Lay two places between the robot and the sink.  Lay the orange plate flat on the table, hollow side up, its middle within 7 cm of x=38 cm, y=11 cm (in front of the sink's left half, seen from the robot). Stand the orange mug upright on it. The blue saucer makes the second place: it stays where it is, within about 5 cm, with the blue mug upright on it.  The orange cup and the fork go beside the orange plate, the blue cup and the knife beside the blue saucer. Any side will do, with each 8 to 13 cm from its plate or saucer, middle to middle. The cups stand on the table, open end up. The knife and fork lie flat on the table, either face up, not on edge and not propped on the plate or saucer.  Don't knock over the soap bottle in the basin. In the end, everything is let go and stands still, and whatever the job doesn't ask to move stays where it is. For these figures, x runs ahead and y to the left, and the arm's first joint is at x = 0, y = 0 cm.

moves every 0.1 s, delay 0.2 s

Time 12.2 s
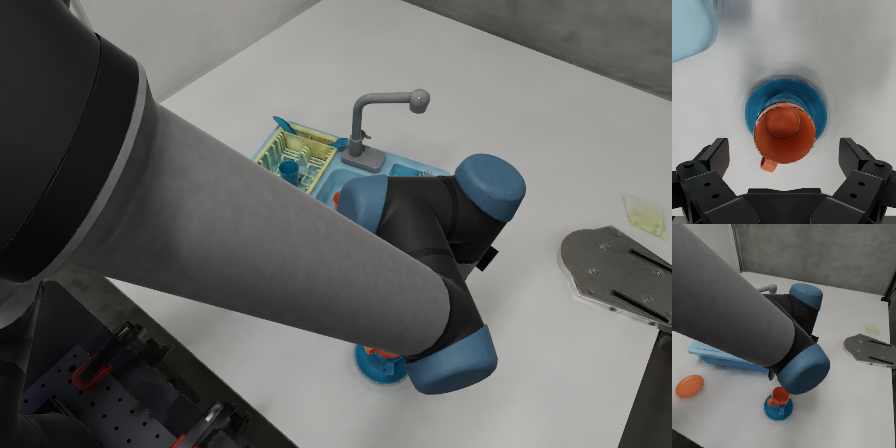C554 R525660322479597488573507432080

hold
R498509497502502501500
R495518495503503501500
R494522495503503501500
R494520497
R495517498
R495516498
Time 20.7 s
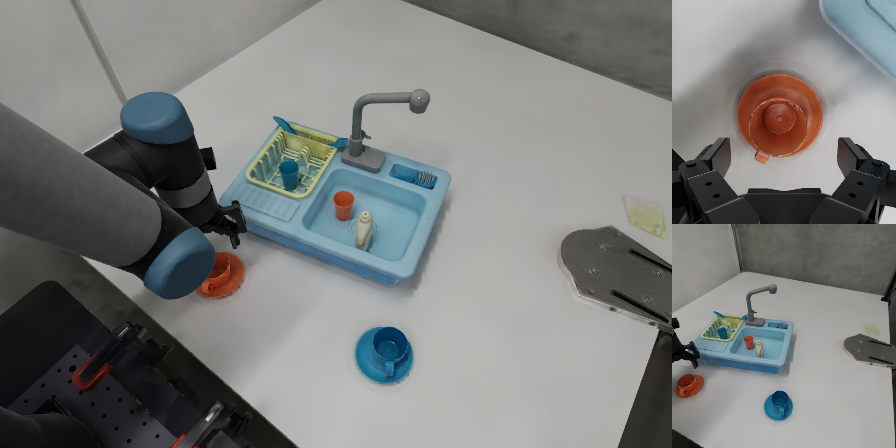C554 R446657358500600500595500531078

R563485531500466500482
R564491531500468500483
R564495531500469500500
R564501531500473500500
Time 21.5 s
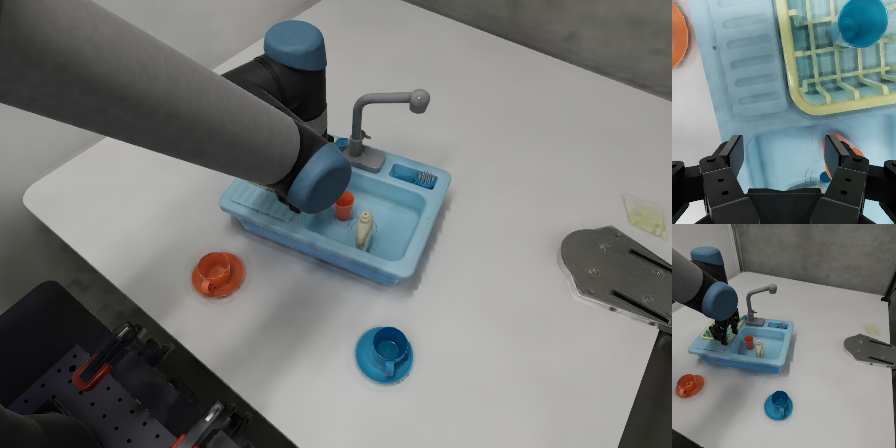C554 R491652381500600500549500587060

R527511513500494500500
R511506505
R505504502
R500502499
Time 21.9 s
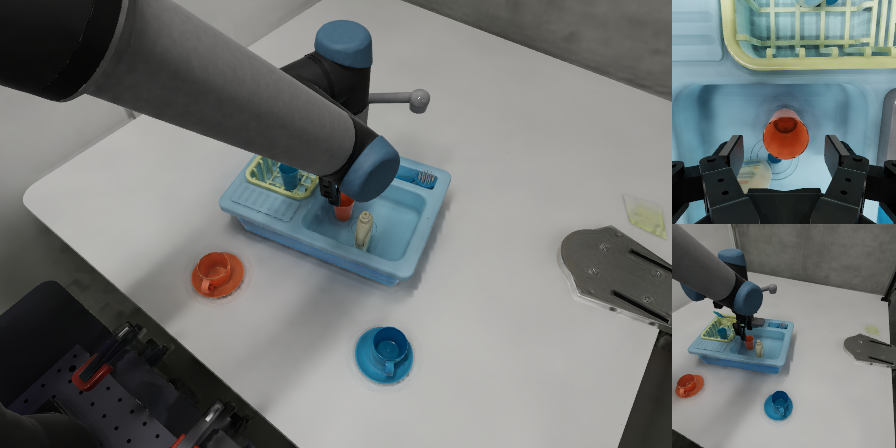C554 R503655386501600500540499592060

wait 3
R500508499
R499514498
R499518498
R499517499
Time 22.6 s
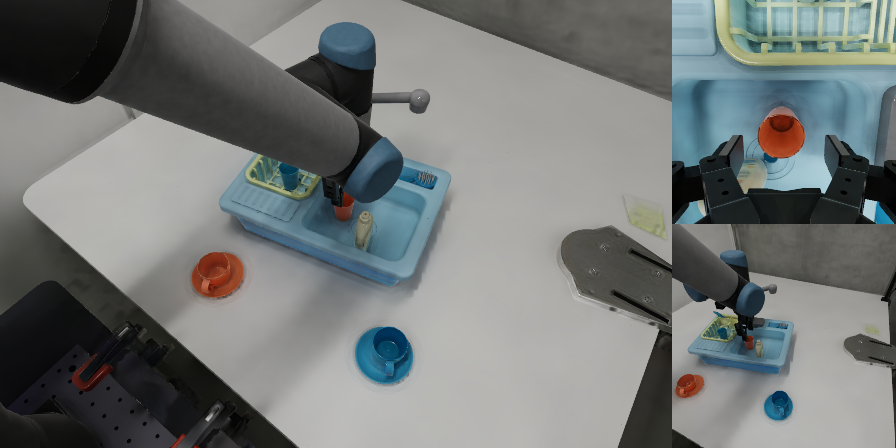C554 R503659386500600500540500592060

R499516499
R499515499
R499509499499500501460
R499504499499500501460
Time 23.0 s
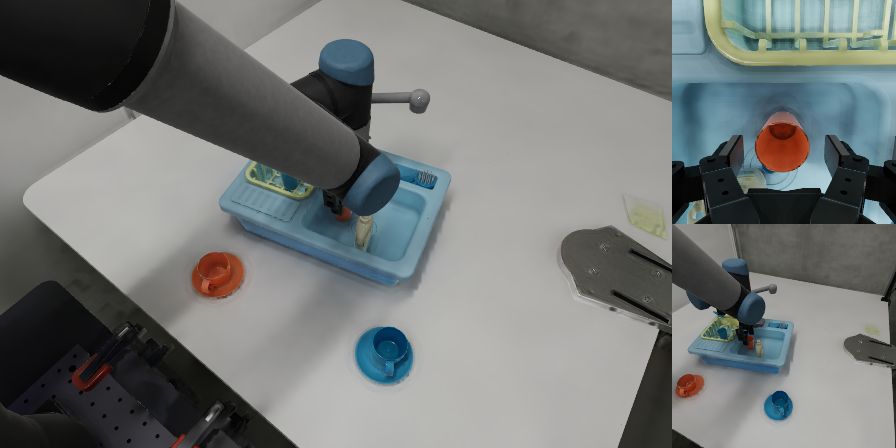C554 R502664386500600500540500592059

R499498500500500500460
R500497500500500500460
R500497500500500500463
R500498500500500500463
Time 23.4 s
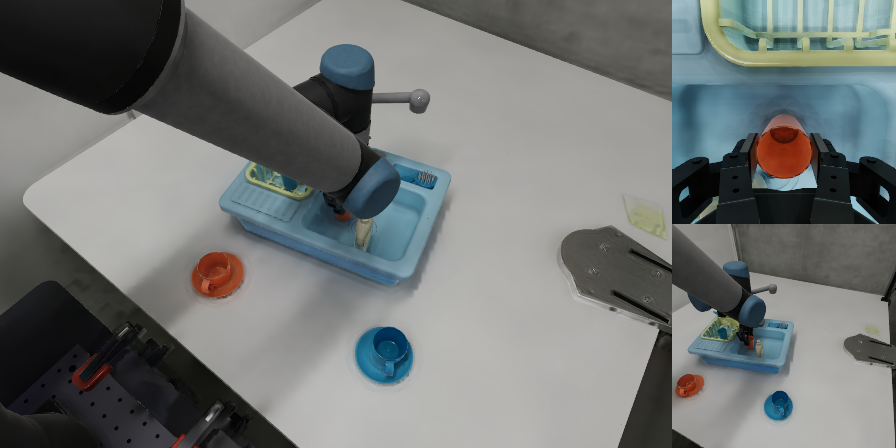C554 R502664386500600500540500592037

R500499500500500500463
hold
hold
hold
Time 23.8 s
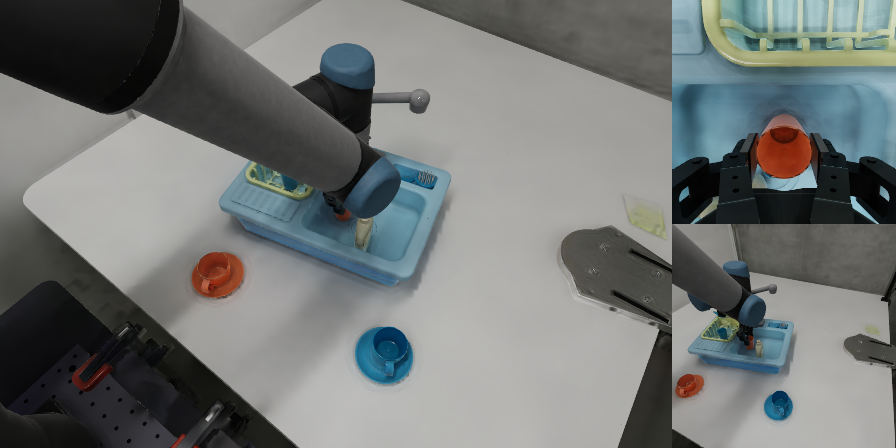C554 R502664386499600499540501592037

hold
R500486500
R500474500
R499451498
R497438497
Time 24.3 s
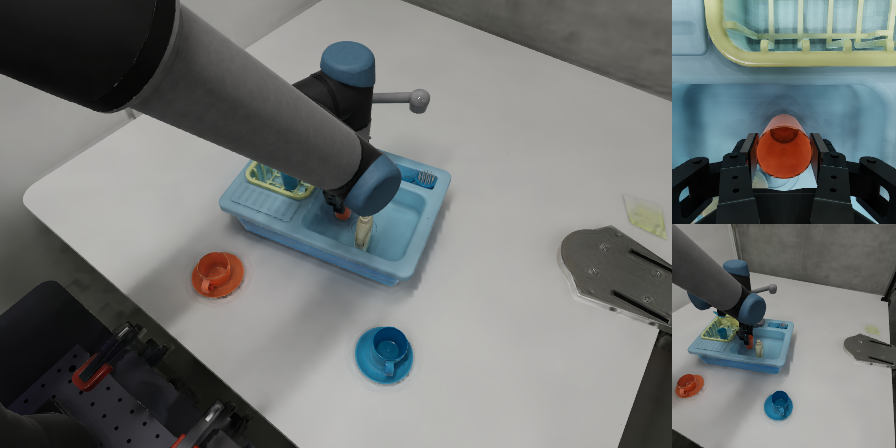C554 R502658386499600499540501592037

R482443479
R467458462
R454479446
R453488444
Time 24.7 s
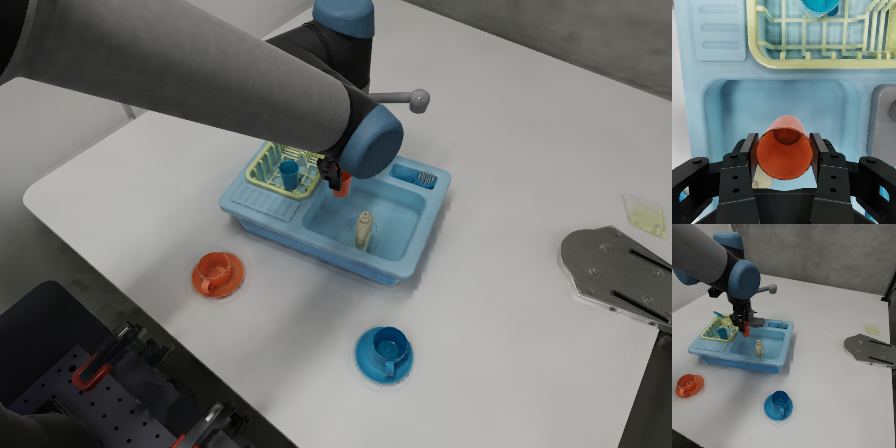C554 R494640377499600499540501592037

R453507444
R454518446
R457535450
R461543454
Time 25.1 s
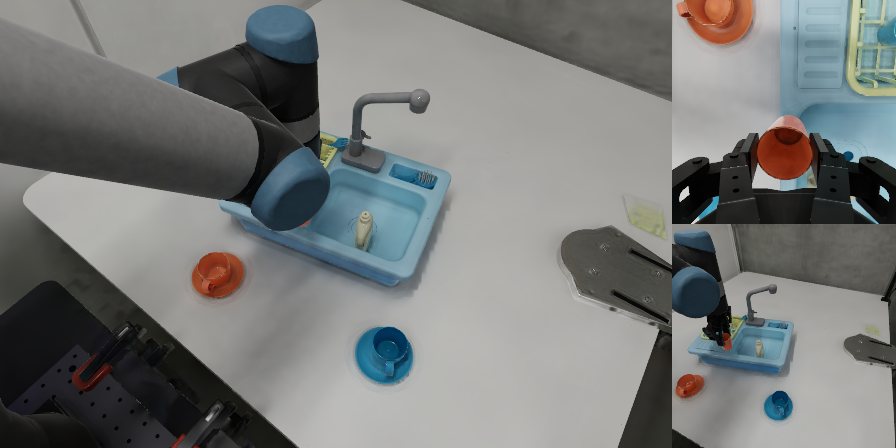C554 R479642359499600500540501592037

R467550462
R472551467
R481541477
R487530484
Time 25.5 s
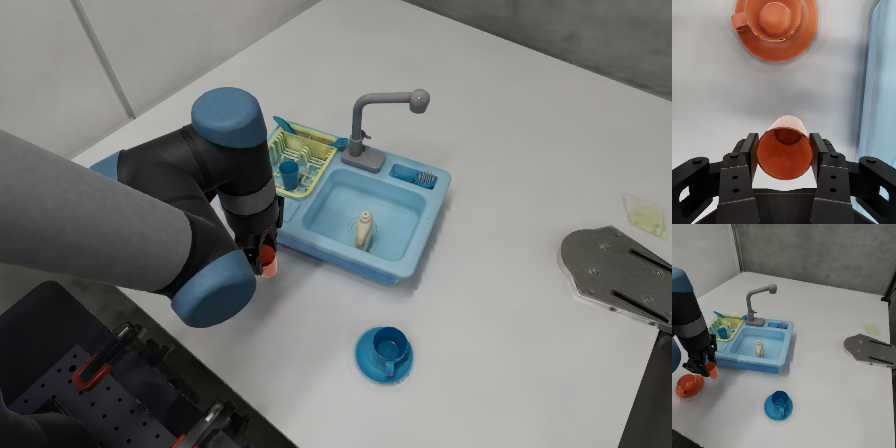C554 R467658344500600500540500592037

R494514493
R496507496
hold
hold
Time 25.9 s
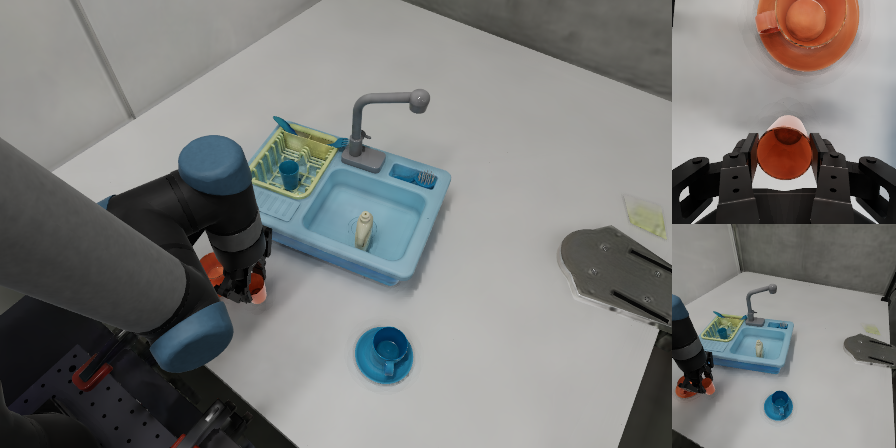C554 R464665340500600500540500592037

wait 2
R500509500
R500517500
R500519500
R499515500
R500510500
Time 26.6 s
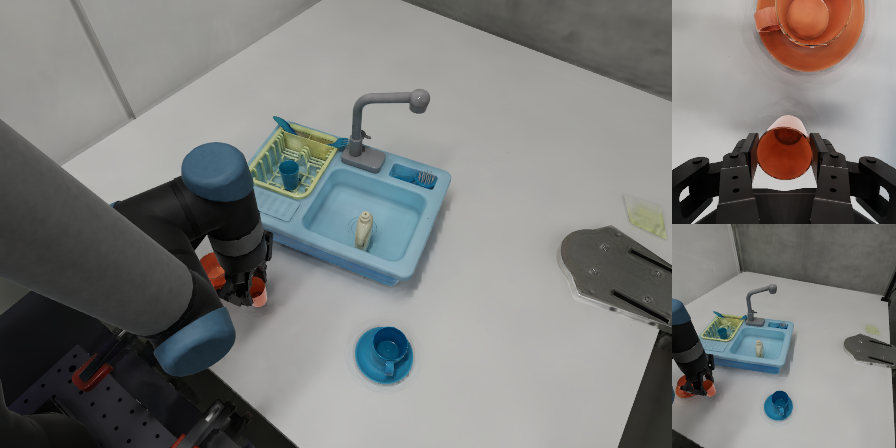C554 R464670340500600500540500592037

R500509500
R500505500
R500503500
R500500500500500499523
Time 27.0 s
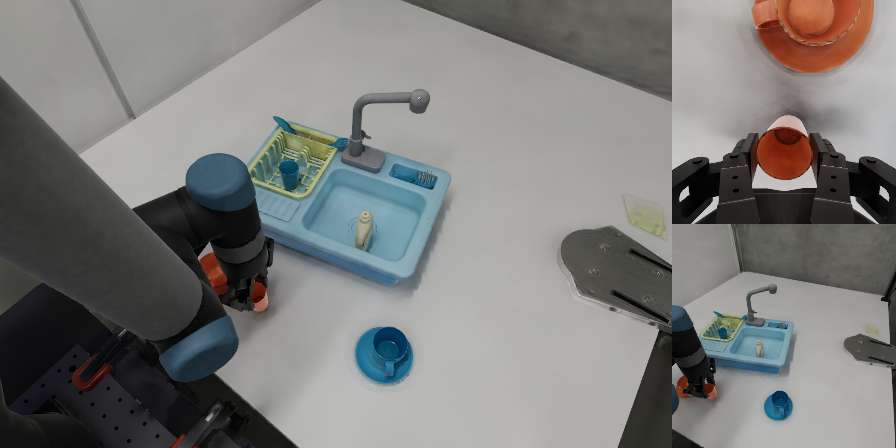C554 R464673340499600500540501592037

R500500500500500500523
R500500500500500500523
R500500500500500500517
R500499501501500499505
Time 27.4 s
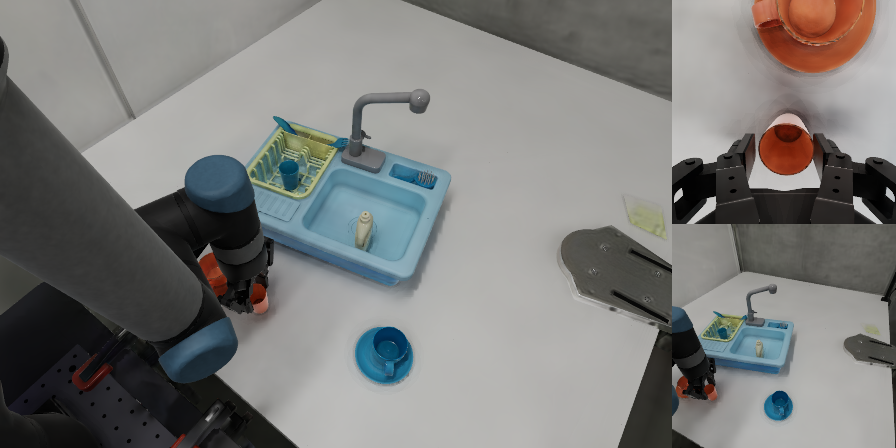C554 R463673340499600499540501592055

hold
hold
hold
hold
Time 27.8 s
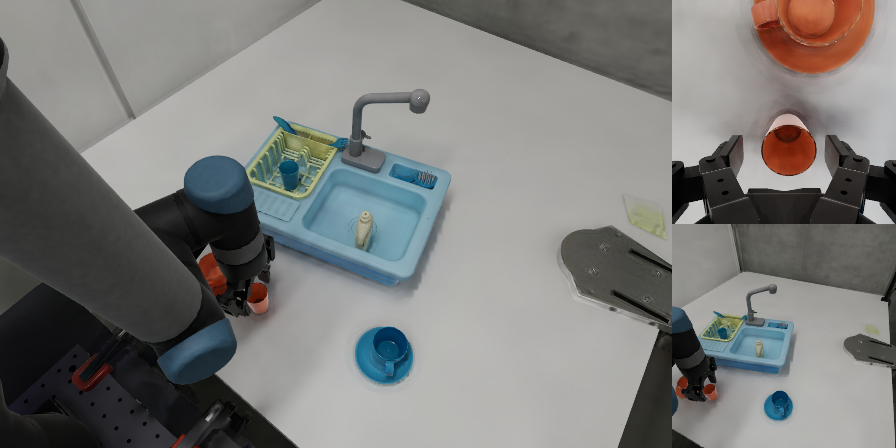C554 R463673340500600500540500592060

R501486500
R500473500
R503454513500507500500
R505447525500513500500
R511453550500522500500
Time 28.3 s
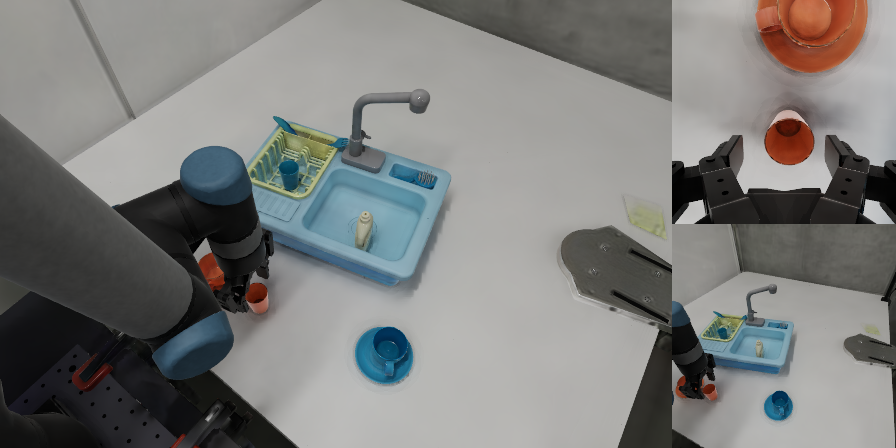C554 R464663342500600500544500590060

R513467565500525500500
R515481578500528500500
R514486578500527499500
R514494578500525500500
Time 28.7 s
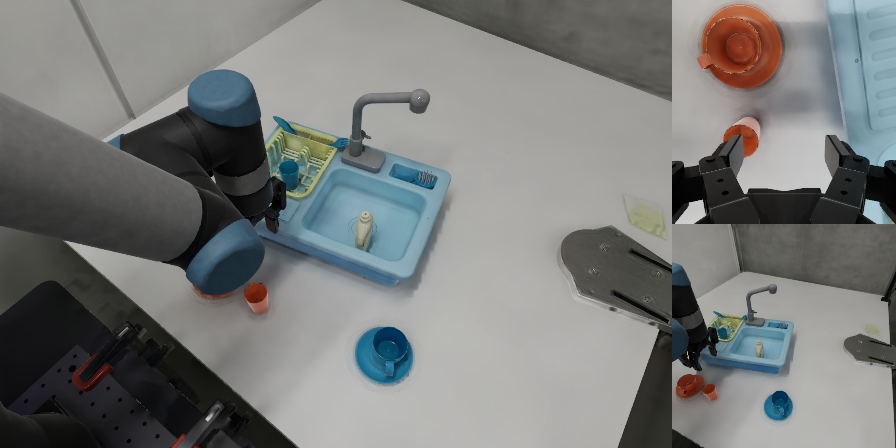C554 R468651365500600500570500572060

R514498578500523500500
R513507574500518500500
R512512570500515500500
R509514552500509500500
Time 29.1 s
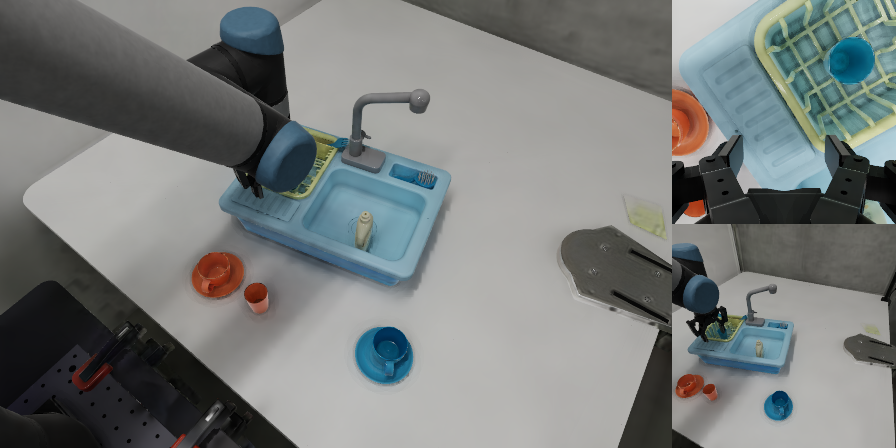C554 R473650390500600500586500552060

R506512536500505500500
R502507515
R501504507
hold
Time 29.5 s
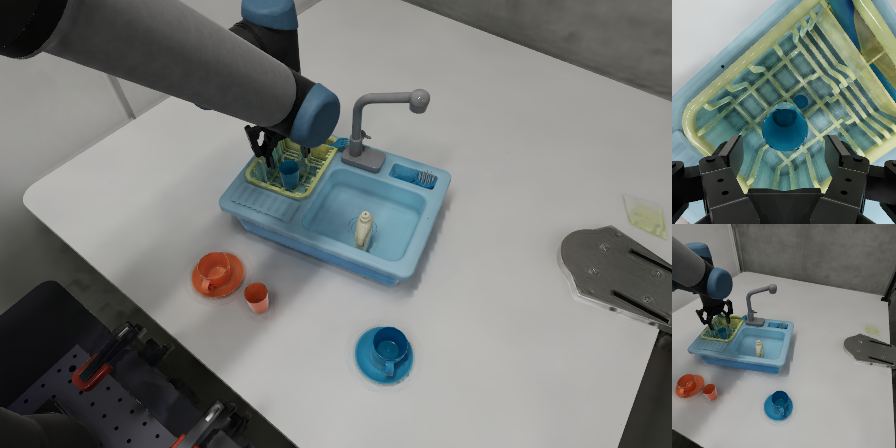C554 R475654405500600500589500545060

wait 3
R499508499
R498514497
R498518497
R499517498
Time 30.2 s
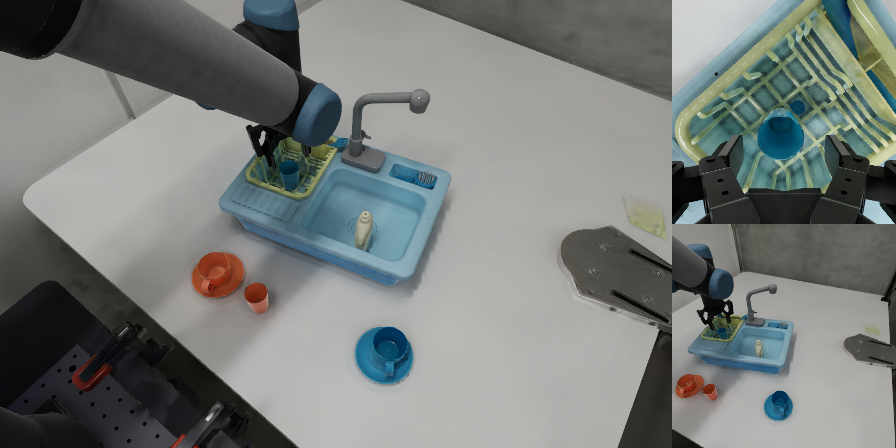C554 R475656405500600500589500545060

R500516499
R500514499
R499509499500500500460
R499504499500500501460
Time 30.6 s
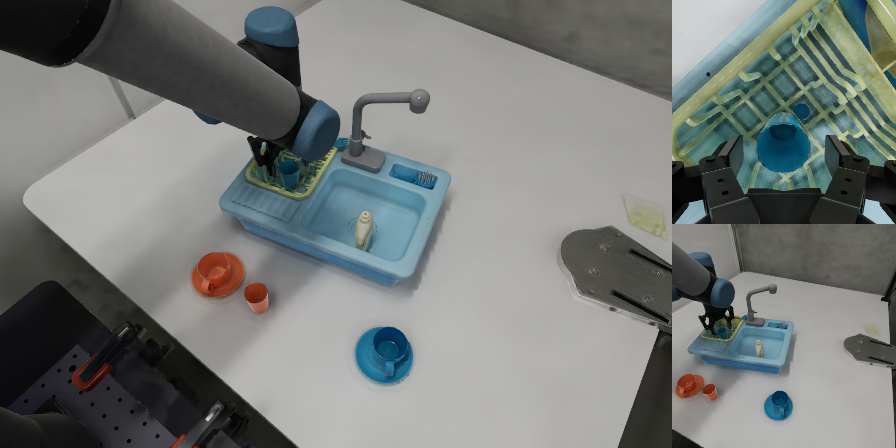C554 R475662404500600500589500545060

R499499499500500501460
R500498499500500500460
R500498499500500500463
R500498500500501500463
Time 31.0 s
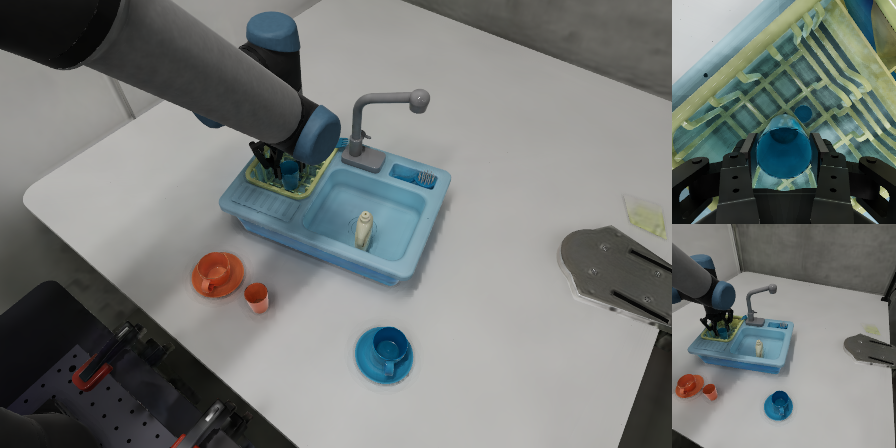C554 R475662404500600500589500545037

R500498500500500500463
R501498500
R501498500
hold
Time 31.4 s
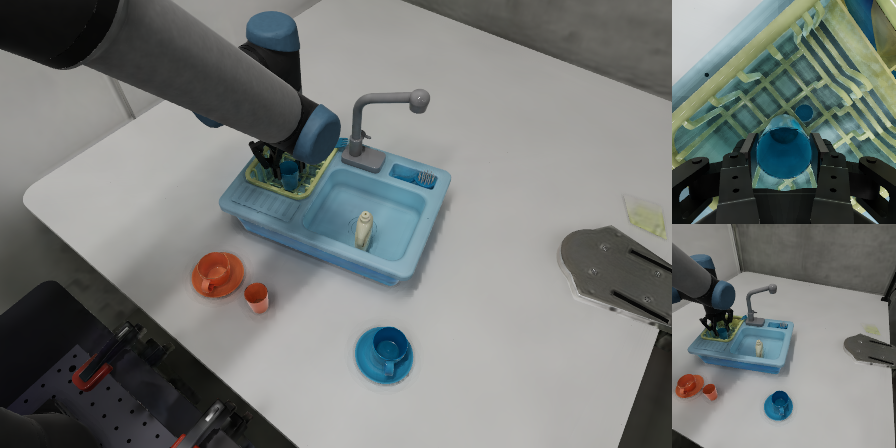C554 R475662404500600500589500545037

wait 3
R500488500
R500475500
R503457493
R505447486
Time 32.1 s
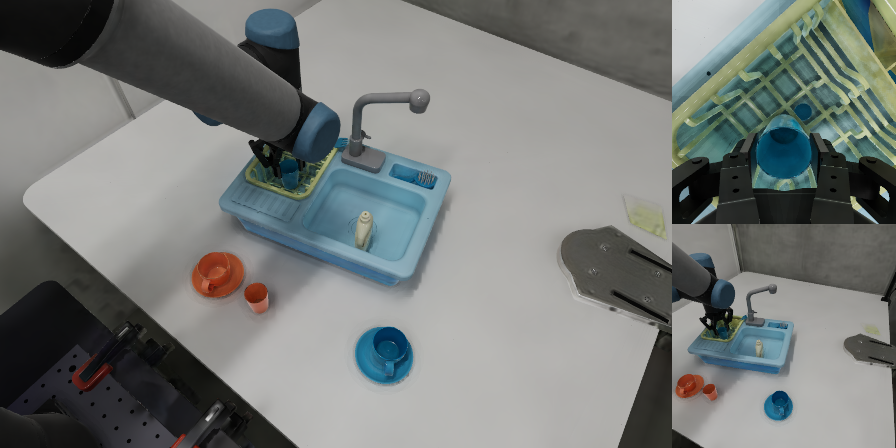C554 R475658404500600500589500545037

R513455462
R518470444
R523486430
R524489431
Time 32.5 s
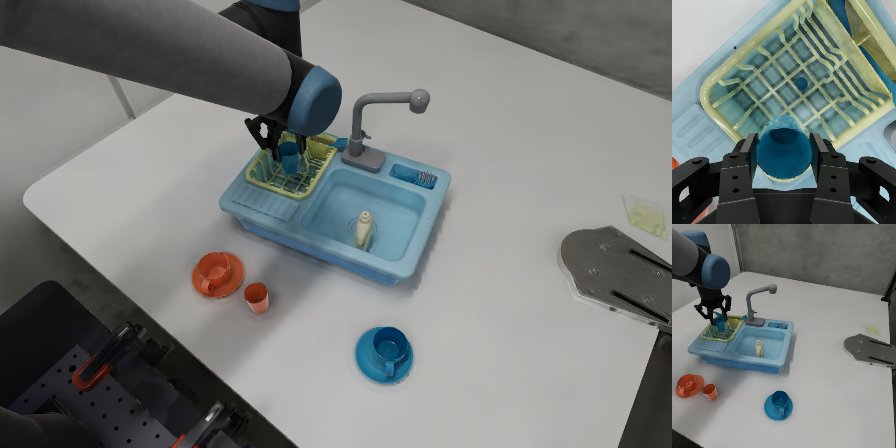C554 R479642389500600500589500545037

R524494430
R524496430
R523506430
R523514432
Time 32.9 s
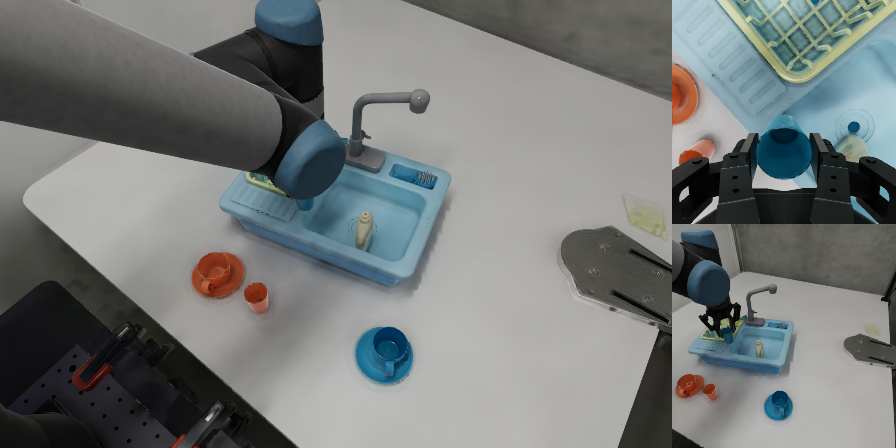C554 R488640364500600500589500545037

R520530437
R519540442
R514550454
R512553464
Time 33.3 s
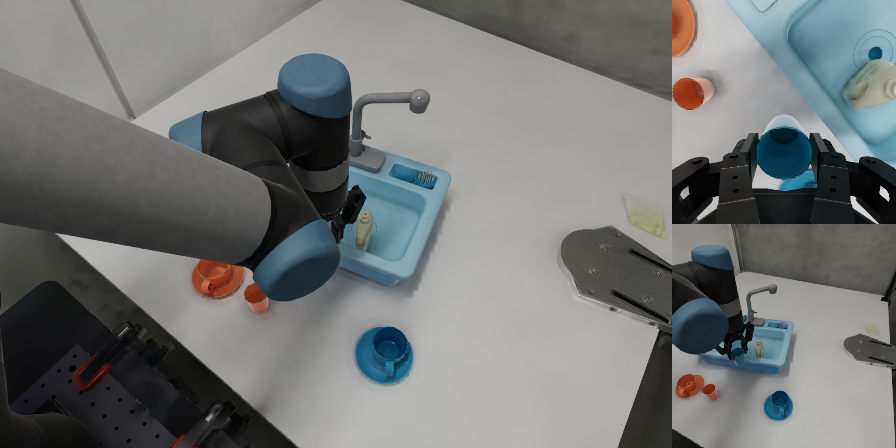C554 R496650342500600500589500545037

R506544478
R504533486
R501516494
R500508497
